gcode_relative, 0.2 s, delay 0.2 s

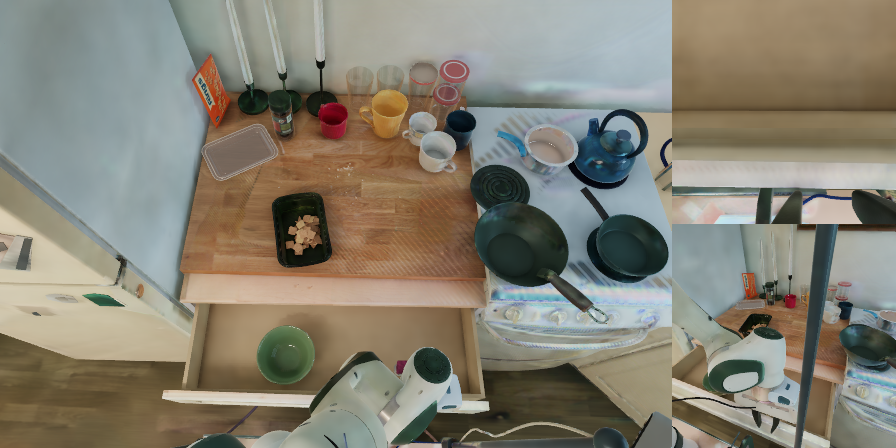R 163 -247 -27, -19 1 -98, 0 -100 -1, 39. Camera 107 -83 1108, 45 0 -89, -1 -100 -1

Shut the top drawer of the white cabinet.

G91 G1 X27.3 Y-0.2 Z0.3 A0.0 B0.0 C0.0 S39.4
